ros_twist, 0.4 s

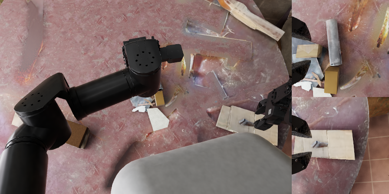R 305 -314 103, 0 0 -100, -95 30 1, 32. L 461 64 32, 0 0 -100, -98 -18 0, 45. Camera 139 49 854, 31 0 -95, -1 -100 0

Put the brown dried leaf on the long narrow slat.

right_twist: {linear: {x: -0.002, y: -0.001, z: -0.001}, angular: {x: 0.00, y: 0.00, z: 0.00}}
right_gripper: {position: 0.032}
left_twist: {linear: {x: 0.000, y: 0.001, z: 0.000}, angular: {x: 0.00, y: 0.00, z: 0.00}}
left_gripper: {position: 0.045}
